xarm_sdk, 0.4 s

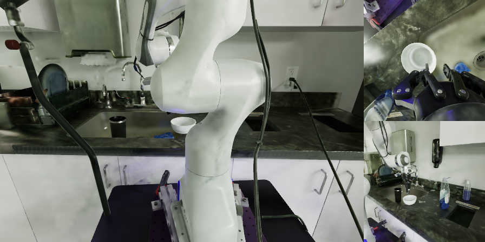R 438 80 86, -10 -15 -98, 55 82 -18, 44. Camera -390 86 359, 93 -6 -36, -6 -100 0
arm.set_servo_cartesian([438.2, 80.0, 86.4, -169.8, 0.2, 146.0])
arm.set_gripper_position(427)

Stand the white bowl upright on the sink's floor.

arm.set_servo_cartesian([436.3, 77.7, 66.4, -170.0, 0.1, 145.8])
arm.set_gripper_position(425)
